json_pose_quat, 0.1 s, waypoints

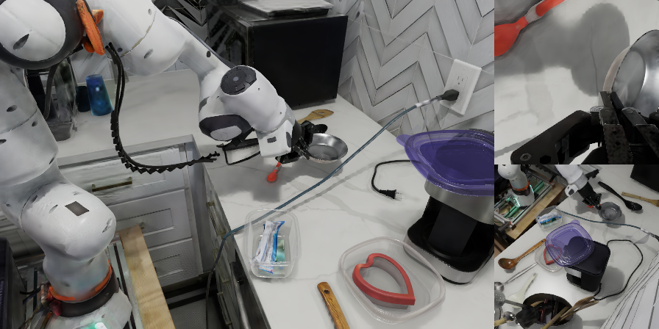R 580 55 88, 63 14 -77, 76 11 64, 4. Camera 118 -554 592, 35 74 -58, 90 -44 -2
{"arm": {"position": [0.580, 0.055, 0.088], "rotation": [0.203, 0.610, 0.715, 0.274], "gripper": 0.004}}

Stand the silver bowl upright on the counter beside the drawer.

{"arm": {"position": [0.614, 0.040, 0.057], "rotation": [0.213, 0.591, 0.731, 0.266], "gripper": 0.000}}
